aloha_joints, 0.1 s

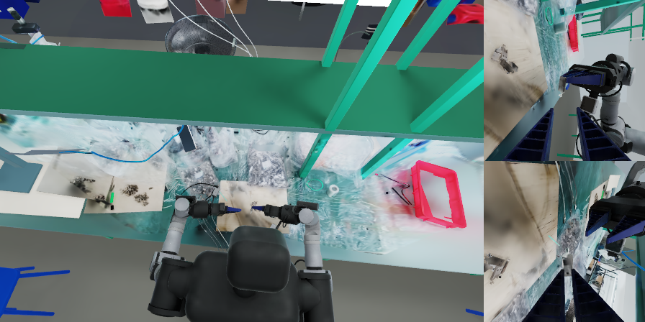R joints -14 -17 0 -94 -77 78 90, 360 -32 133, 13 87 -47, -14 48 86, 11. L joints -14 21 -1 -79 100 79 103, 339 44 144, 18 -96 -19, -10 -21 97, 31. Camera 7 21 1367, 45 2 -89, 9 -100 2
[-0.240, 0.365, -0.012, -1.377, 1.747, 1.370, 1.795, 0.30, -0.248, -0.289, 0.006, -1.637, -1.342, 1.355, 1.570, 0.11]

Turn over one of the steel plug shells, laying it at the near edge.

[-0.321, 0.336, -0.008, -1.186, 1.817, 1.447, 1.867, 0.29, -0.259, -0.259, -0.034, -1.490, -1.492, 1.374, 1.470, 0.00]
